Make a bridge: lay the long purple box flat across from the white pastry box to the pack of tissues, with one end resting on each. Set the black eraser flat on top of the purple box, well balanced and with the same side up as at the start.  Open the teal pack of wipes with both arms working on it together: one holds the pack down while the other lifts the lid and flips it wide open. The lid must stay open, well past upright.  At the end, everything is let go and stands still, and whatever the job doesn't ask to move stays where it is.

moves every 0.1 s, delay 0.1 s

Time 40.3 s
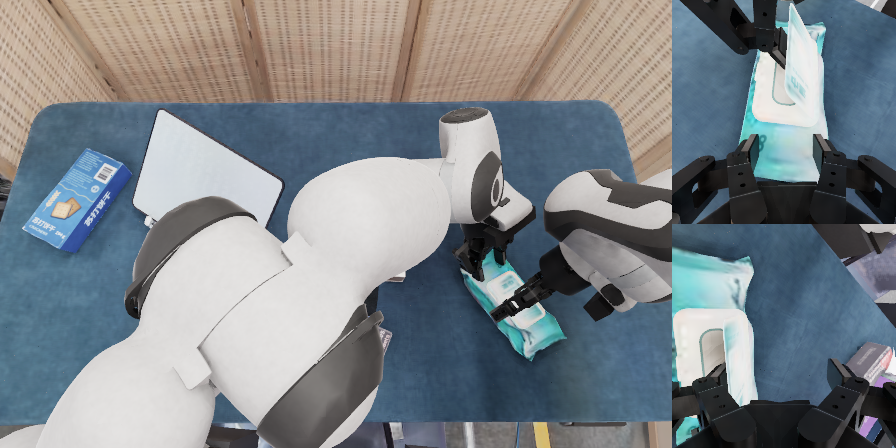C568 R573690289457586472429449452080e569550230 L575701312533582454420499440048e485586267

R475500481 L503504500
R481504486501501497500 L503504500
R486505489501502497500 L503504500
R492499494501502497500 L503504500
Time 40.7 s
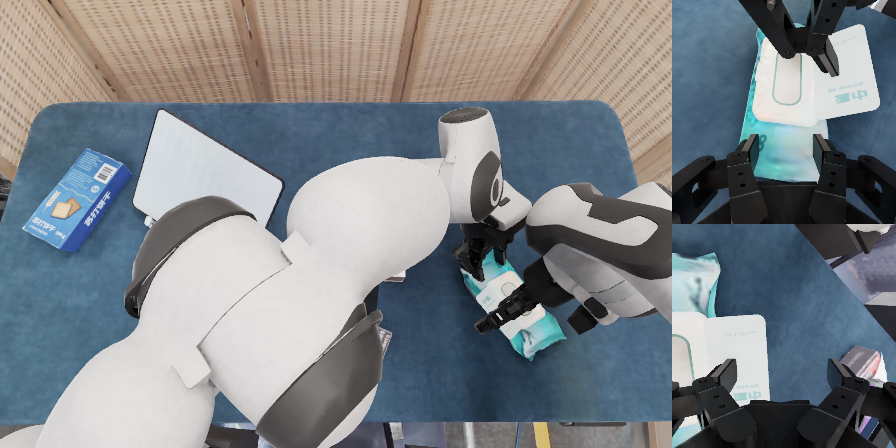C568 R567691285456585471430448452080e566549227 L575701312534582454420499440048e484586267

R495494496501502497500 L503505500
R498488497501503497500 L503505500
R501483498501504497500 L503505500
R511469501501509497500 L503495500
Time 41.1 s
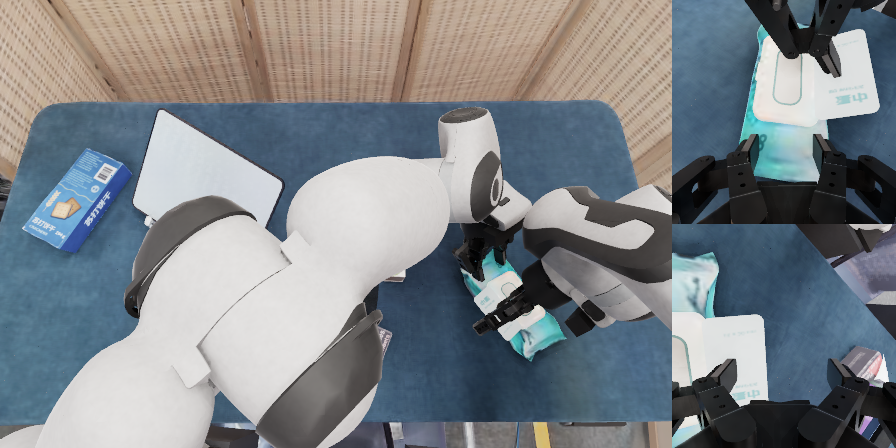C568 R567691285457586472429448452080e565549226 L575701312534582454420499440048e484586267

R521456502500514497500 L503485500
R531442504500519496500 L501471500
R537433506501522496500 L498458500
R532440505500519496505 L494447499499499500509
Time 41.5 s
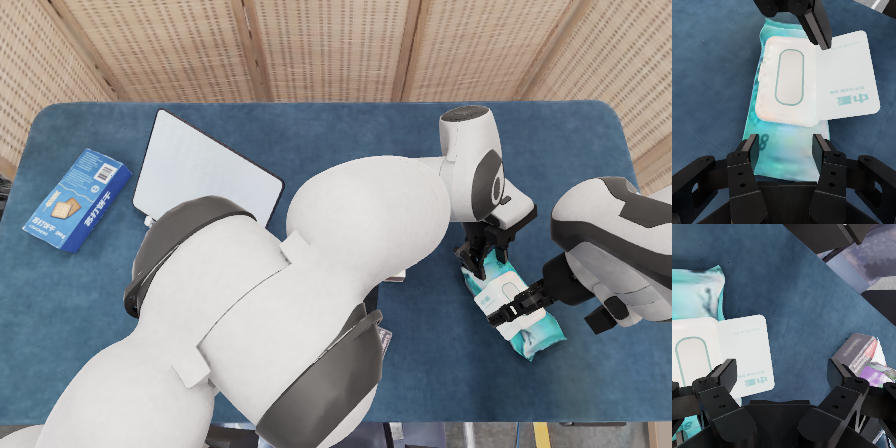C568 R573682287454586479423450461080e564547220 L576700312534582455420501440048e484585267

R524452501500514496505 L489442498498499501509
R515466498498510496500 L484444496497500502506
R509477496497507497500 L480451494497500503500
R506483495497505497500 L480462492497501503500
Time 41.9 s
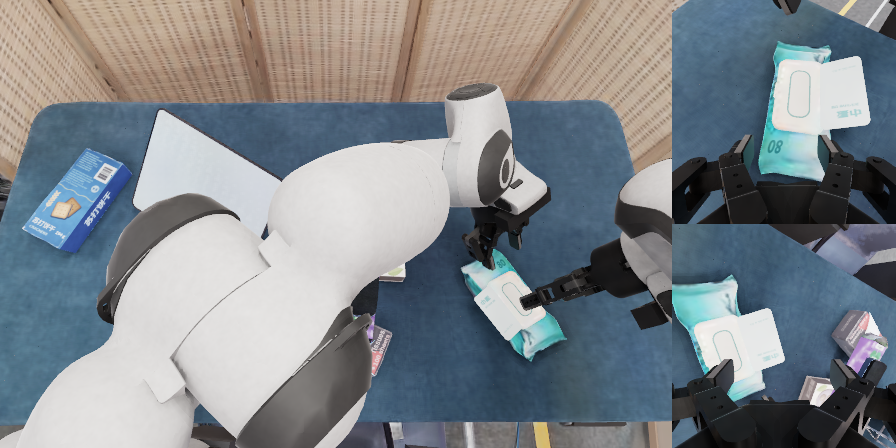C568 R580669290453588488417452471085e560546211 L578688315537582456420503439057e482581265

R504488495497503498500 L480469490498501504528
R503490495497502498500 L480473489498501504528
R502491494497502498500 L480475488497500504525
R502491494497502498500 L481475489497500504516
